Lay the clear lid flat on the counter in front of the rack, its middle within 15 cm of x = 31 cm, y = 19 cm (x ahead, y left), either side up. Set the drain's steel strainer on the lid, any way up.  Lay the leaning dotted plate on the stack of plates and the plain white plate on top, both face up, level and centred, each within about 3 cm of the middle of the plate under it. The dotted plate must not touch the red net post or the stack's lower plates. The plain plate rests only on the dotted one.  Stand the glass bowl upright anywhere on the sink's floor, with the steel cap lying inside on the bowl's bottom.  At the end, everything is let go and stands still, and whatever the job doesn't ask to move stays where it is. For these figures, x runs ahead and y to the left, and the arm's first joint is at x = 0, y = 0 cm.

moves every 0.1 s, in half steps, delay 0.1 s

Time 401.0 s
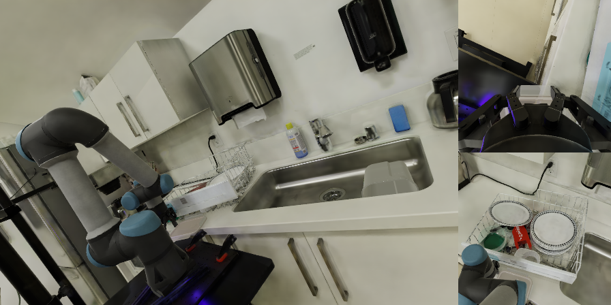C510 R365606507500600499535501594066

R507500502
R507500502
R508502501
R508502501
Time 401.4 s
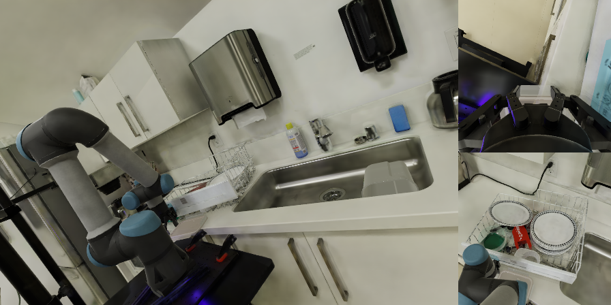C510 R365606508500600500535500594066

R508502501
R507502502
R507502502
R506502500
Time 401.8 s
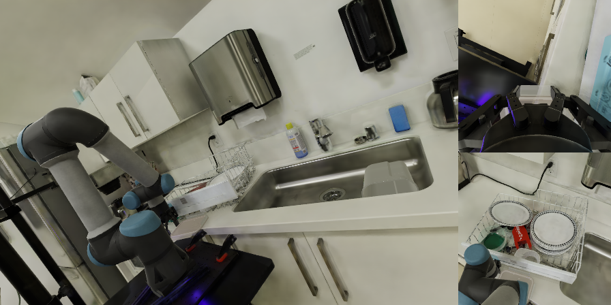C510 R366606508500600500535500594066

hold
hold
hold
hold
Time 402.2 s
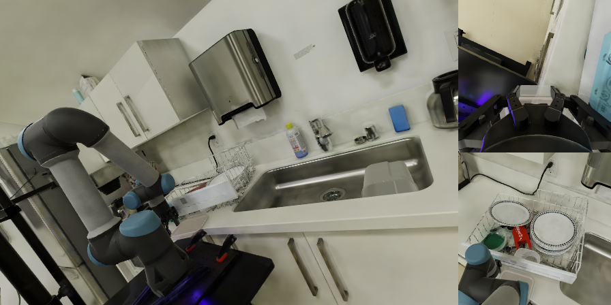C510 R367606508500600500535500594066

R499500498500500500514
R499500498500500500508
R494496500500500500508
R490492501500500500508
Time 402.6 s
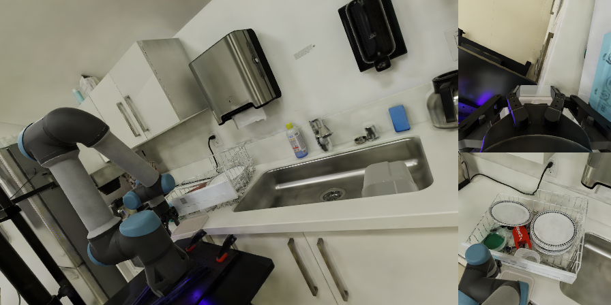C510 R367606508500600500535500594067

R490492501500500500507
R493492501
R495494504
R498494504
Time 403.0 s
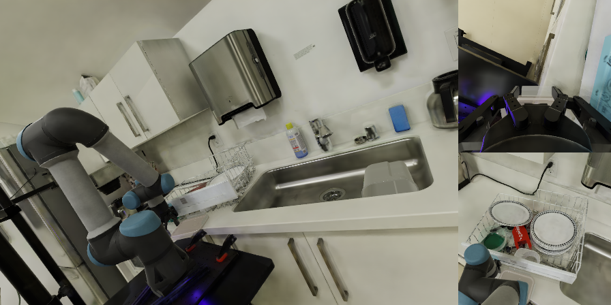C510 R366606508500600499535501594074

R498496504
R498496504
R498496504
R498496504
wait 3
